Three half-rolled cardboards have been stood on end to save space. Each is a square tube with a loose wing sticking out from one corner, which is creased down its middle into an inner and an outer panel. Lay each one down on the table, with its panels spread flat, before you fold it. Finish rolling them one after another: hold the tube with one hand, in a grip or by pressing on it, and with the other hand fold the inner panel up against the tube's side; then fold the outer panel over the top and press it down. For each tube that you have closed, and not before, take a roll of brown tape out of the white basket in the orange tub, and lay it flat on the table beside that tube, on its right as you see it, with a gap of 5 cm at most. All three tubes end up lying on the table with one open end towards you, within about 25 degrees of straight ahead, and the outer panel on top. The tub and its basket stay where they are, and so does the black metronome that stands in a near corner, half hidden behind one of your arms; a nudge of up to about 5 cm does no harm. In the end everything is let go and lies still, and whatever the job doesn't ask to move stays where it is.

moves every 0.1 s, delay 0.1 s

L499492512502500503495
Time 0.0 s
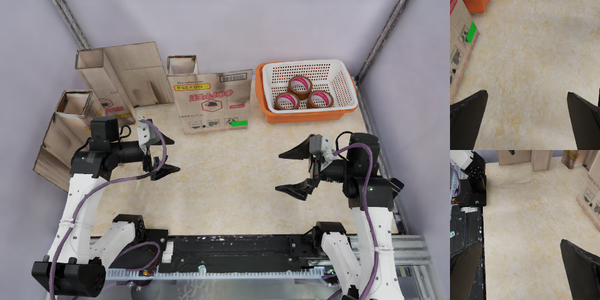C561 R530663325402513517517498599087 L463673346591533524525503403087

L498484523505499506495
L497470542508498508489
L497464553509497509492
L497457563509497509485
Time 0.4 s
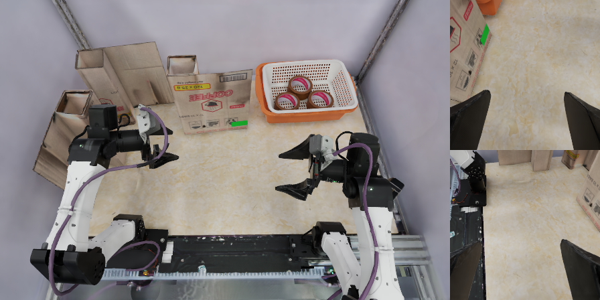C561 R530663325402513517517498599087 L462666354589536528527507404078

L497455568508496508489
L496455572506496504483
L495457573503495501489
L494466570499495498486
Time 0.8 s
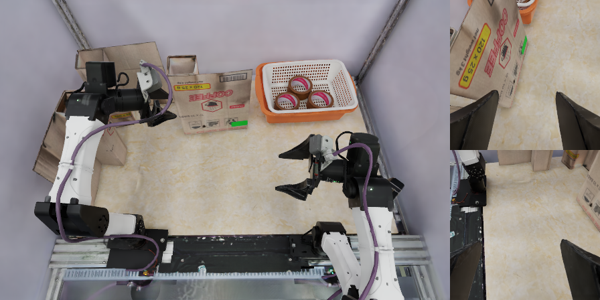C561 R530663325402513517517498599087 L462651378586539534530517406059

L493474568495495495493
L493486555492496494495
L496493544491498493500
L499498521492500494500
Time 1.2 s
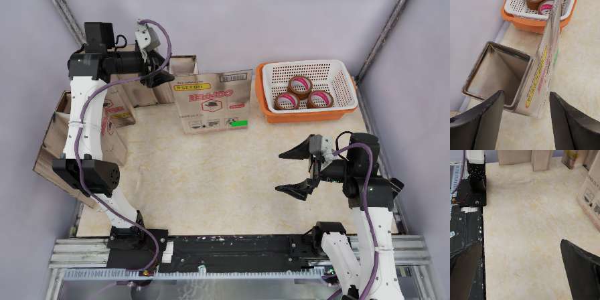C561 R530663325402513517517498599087 L459643403584537539535517408049

L502497504494501495500
L502496492495502496500
L502493491498502496500
L502492492499502496500
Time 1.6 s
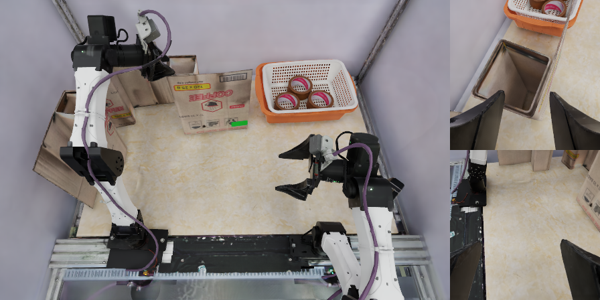C561 R530663325402513517517498599087 L459644408585537538537511408049

L502494493499502497500
L501494494500502497500
L501495495
L500496496
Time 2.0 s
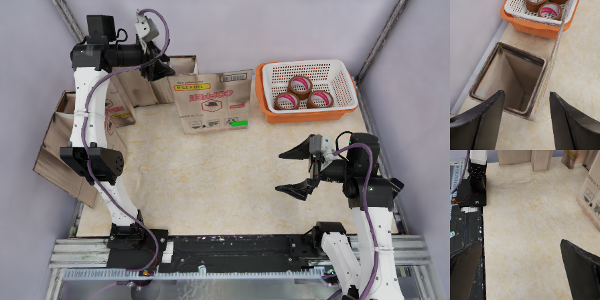C561 R530663325402513517517498599087 L459644407586536537536509407049

L500497497
L500497498
L500496499
L500497500
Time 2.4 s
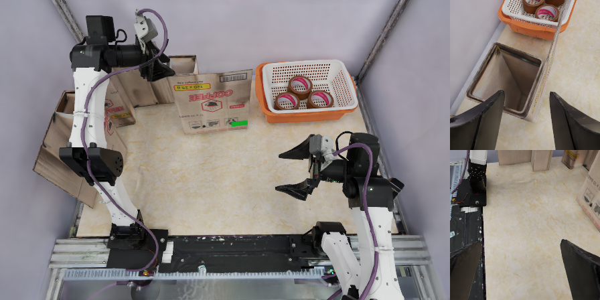C561 R530663325402513517517498599087 L459643406587535536536508407049

hold
hold
hold
hold
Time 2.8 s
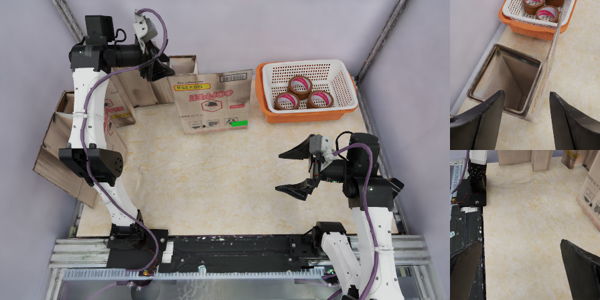C561 R530663325402513517517498599087 L459643406587535536535509407049

L507506501497502501500
L514513502493503501500
L522521503492504501500
L527533506489505501500
L529543508488504502500
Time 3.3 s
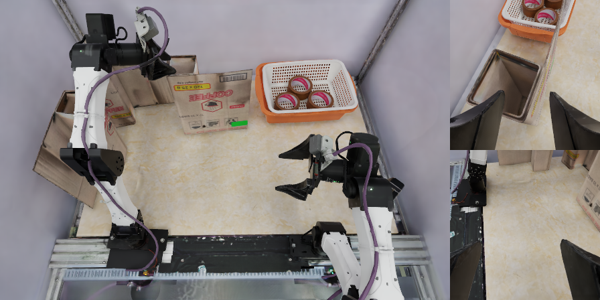C561 R530663325402513517517498599087 L462642405587534534534508406049

L526544513490502502500
L520540515493500502500
L516533515496499502500
L510521513
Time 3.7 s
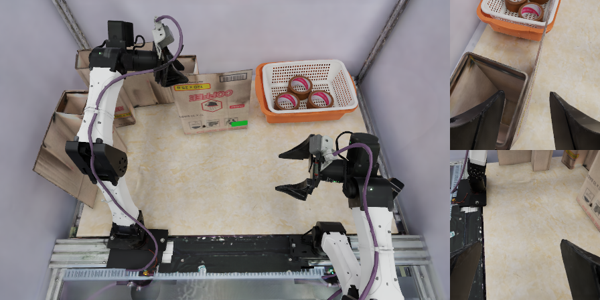C561 R530663325402513517517498599087 L470654406589537526529498404049

L506512510
L504506508501498502500
L503507506
L503508505499498503500
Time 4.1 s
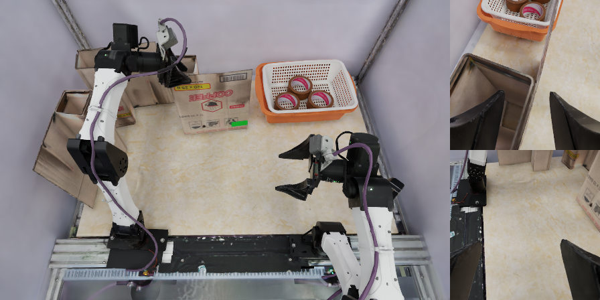C561 R530663325402513517517498599087 L470654408589536527529499404049

L503509504499499503500
L503508503
L502507502
L500506503
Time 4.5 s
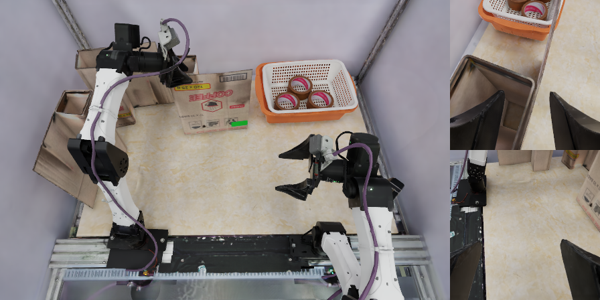C561 R530663325402513517517498599087 L471655408588538528530500405049

L500506502
L500505502
L500504501
hold
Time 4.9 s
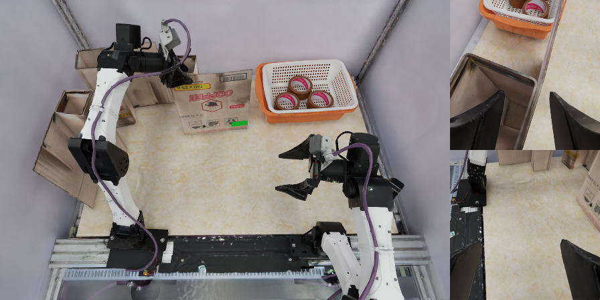C561 R530663325402513517517498599087 L471656409588539528531500405049

hold
hold
hold
hold
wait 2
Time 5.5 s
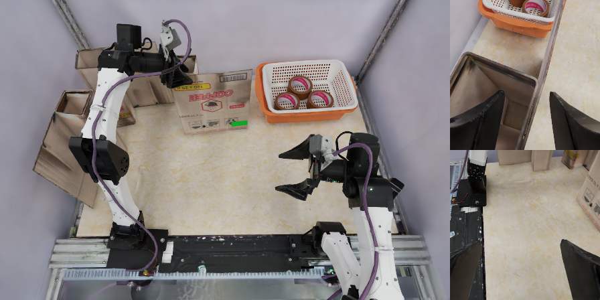C561 R530663325402513517517498599087 L471657409588539528531499405049

hold
hold
L500499500500498499471
L500499500500497499471
L500499500500495499470
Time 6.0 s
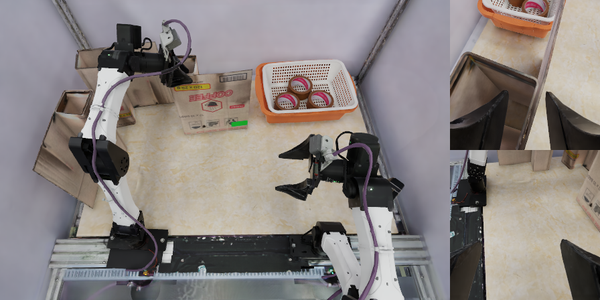C561 R530663325402513517517498599087 L471657409588539528531499405031

L499498499500494500489
L499498499500495500483
L498498499500496500489
L499498499500497500493
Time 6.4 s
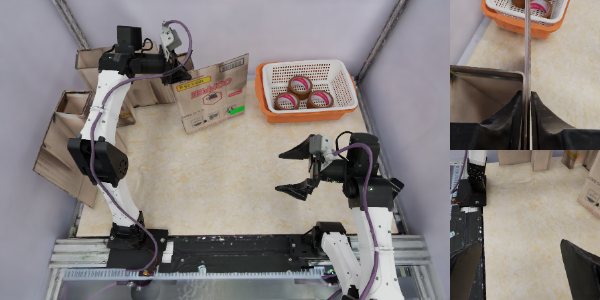C561 R530663325402513517517498599087 L471657410587538531533500406008

L499498497499497500493
L499498497499498500493
L499494497499497500493
L499490498
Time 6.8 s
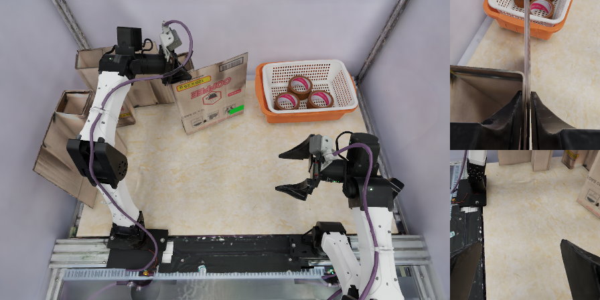C561 R530663325402513517517498599087 L471657410586539532535500406008

L500484498500497500493
L500478498501497500493
L500478499502498500493
L501482500504499500493
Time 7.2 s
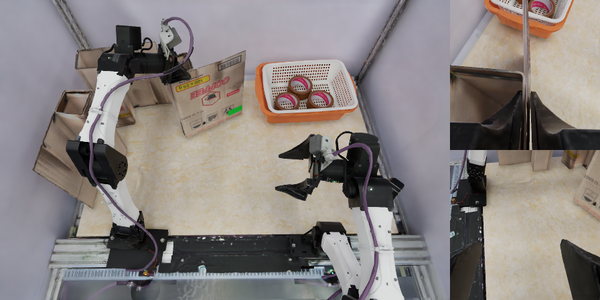C561 R530663325402513517517498599087 L471655409585540534539497408008

L501490502503500500493
L501495502
L501494502503501499493
L502493503504502499493
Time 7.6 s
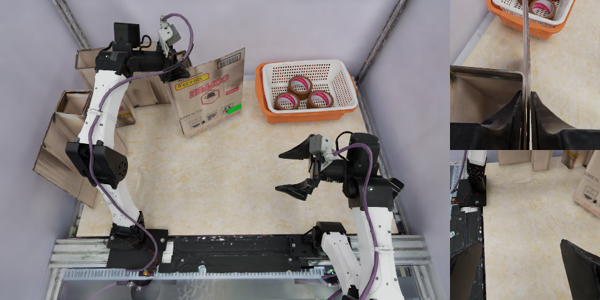C561 R530663325402513517517498599087 L471653408584541535540496409008

L502492503504502499493
L502493503504502499493
L502495503503502499493
L501501502
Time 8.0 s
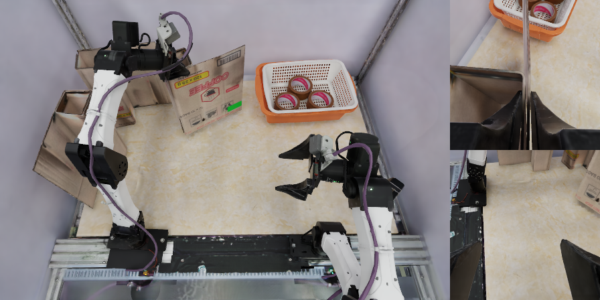C561 R530663325402513517517498599087 L471651409584539536540498409008

L501502502
L502502502
L501502502
hold
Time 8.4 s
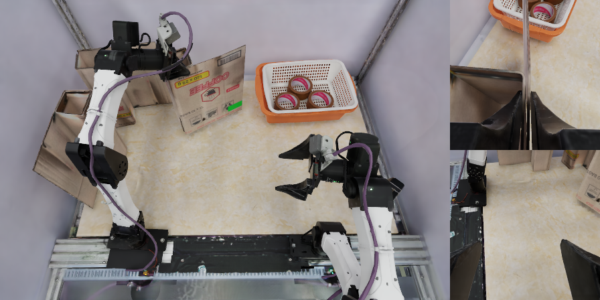C561 R530663325402513517517498599087 L471652409585539536539498408008

hold
hold
hold
hold
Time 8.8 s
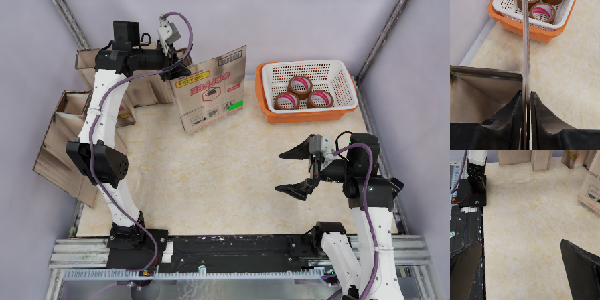C561 R530663325402513517517498599087 L471652409585539535538499408008

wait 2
L505491495501495501493
L511482489501491502493
L518471481501483503493
L523460472501477503493
L522453468502470502493
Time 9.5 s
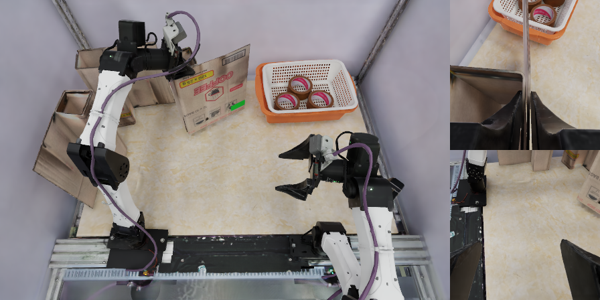C561 R530663325402513517517498599087 L476649407583540539543499410008

L518452469502464500493
L512462476500459499493
L507471482498457497493
L503481486497455497493
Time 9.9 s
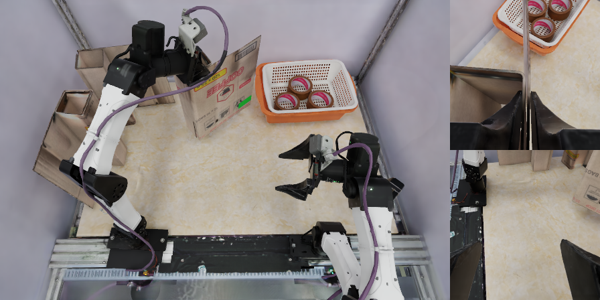C561 R530663325402513517517498599087 L488637394572541556560502420008

L499487485497455497493
L497494481498454498493
L496500479499455498493
L496509476501455499493
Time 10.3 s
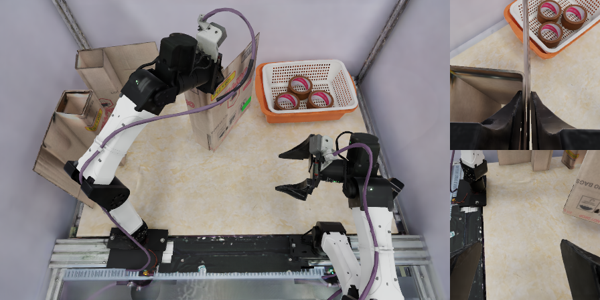C561 R530663325402513517517498599087 L497636386554543573581498441008

L497517475502455501493
L497527474504458502493
L498538474504460503493
L493539479506465503493
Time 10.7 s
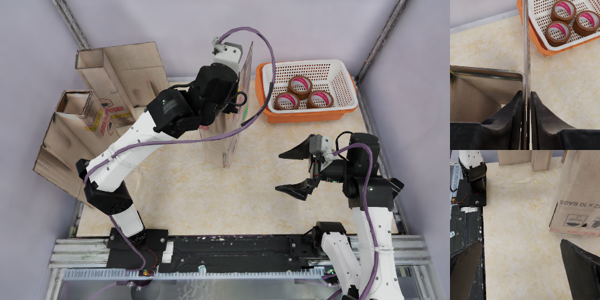C561 R530663325402513517517498599087 L504640374532543584594497465008

L488535484507470502493
L483529494508476502493
L481523501508481502493
L481515505507485501493
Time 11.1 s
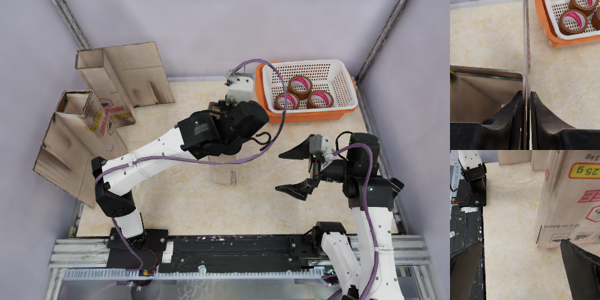C561 R530663325402513517517498599087 L506653367515544589599500483008

L483505505508489499493
L482501504506491500493
L482499503506492502493
L484498504505492503493
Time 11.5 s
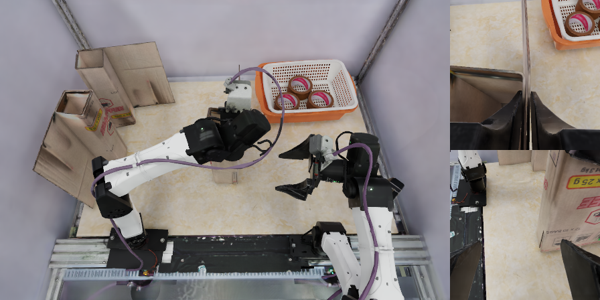C561 R530663325402513517517498599087 L506657367512542590599498488008

L484498504505492503493
L484498504505492503493
L484498504505492504493
L484498503505493504493
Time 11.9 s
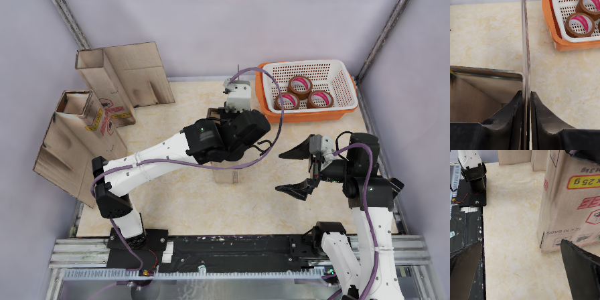C561 R530663325402513517517498599087 L505657367511541591599497489008

L486498503504494504493
L488497502503496504493
L490498501502498504493
L493497500501499503493
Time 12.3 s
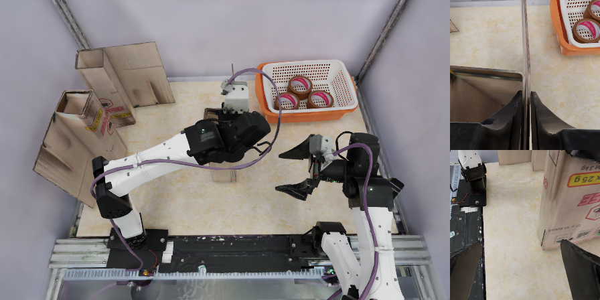C561 R530663325402513517517498599087 L503657368506539592600499494008

L496497500
L498497500
L499497499
L500497499
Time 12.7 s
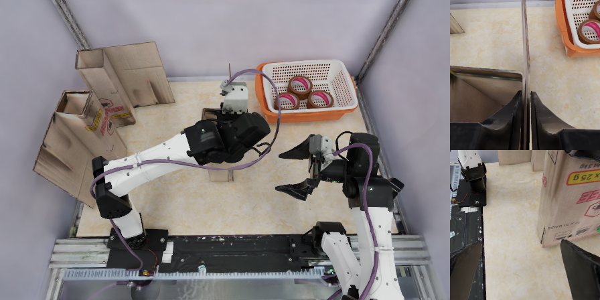C561 R530663325402513517517498599087 L502657368504538592600501495008

L500497499
L501497500
L501497500
L501497500
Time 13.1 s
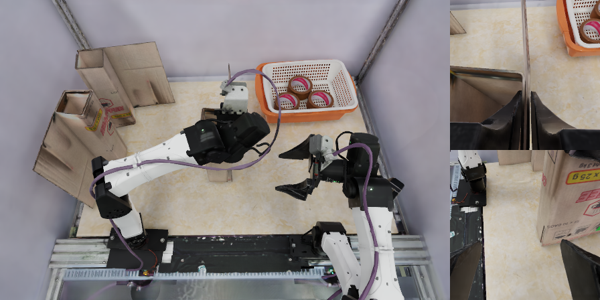C561 R530663325402513517517498599087 L501657368504538592600502495008

L502497500
L503497500
L503497500500500497493
L503498500500500497493
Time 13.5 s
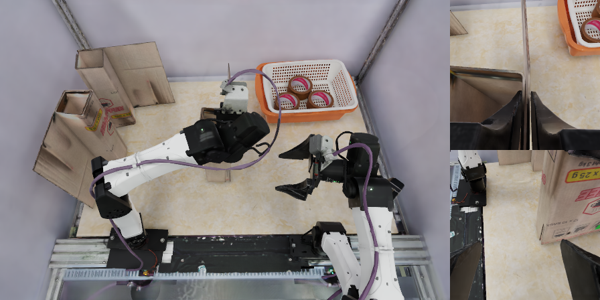C561 R530663325402513517517498599087 L501656368504538592600503494008

L503500500
L502501500
L502501500
R503508507493503501500 L502501500500500498524
R506517515486506502500 L502501500500500498524
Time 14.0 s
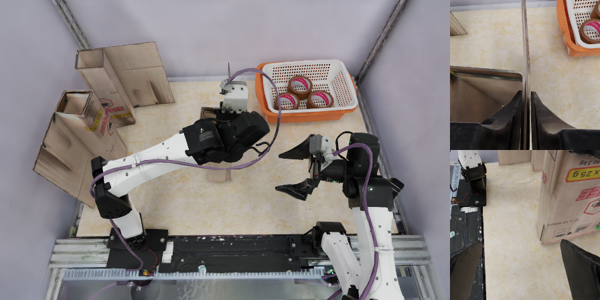C561 R530663325402513517517499599087 L501656368504538592600503494009

R510531526475510504500 L502493500500500498522
R514543536466514505500 L502486500
R518551542459518507500 L501476500
R520554545455520508500 L502474499498501502500
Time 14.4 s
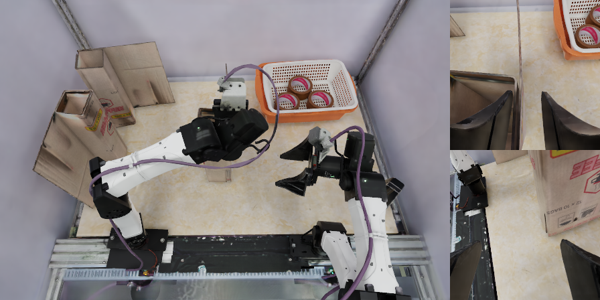C561 R533674334404515524527528592087 L501648368507535593600495495031

R521555545454522509500 L502484499495506506500
R521554545454523509500 L501494499492511509500
R521554545455523509500 L498504497489522511500
R521553545456524509500 L496506496488531511500
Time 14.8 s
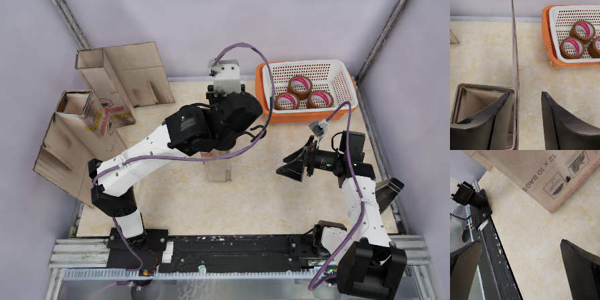C561 R539693347408522534539572558087 L501638367514537592599492488031

R519552543458524508500 L491508493488541511507
R518552542460524508500 L489502487489549509507
R515548537466522506500 L490500481491555508509
R514544532471520505500 L495502476493559509500
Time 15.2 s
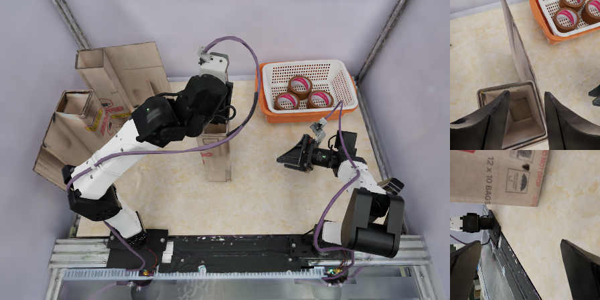C561 R543709357413531539540590516087 L493638367535547581592496462038

R510533522483514503500 L498510471494561509506
R508523515493509501500 L499516467495563509500
R505512508499506500500 L498520463497563506500
R504505506502504499500 L496519460498563501500
